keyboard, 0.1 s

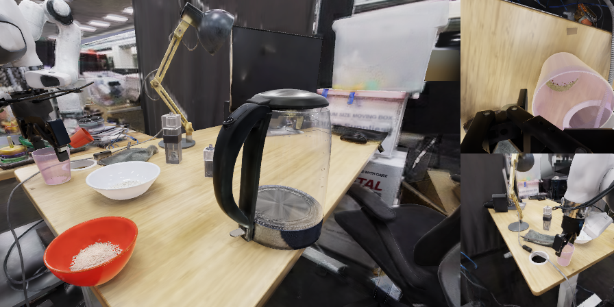R -443 204 536, 5 99 11, -91 0 42, 88. Camera 268, 1 32 95, 100 -2 0

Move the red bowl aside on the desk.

> d1 r10 s2 x1
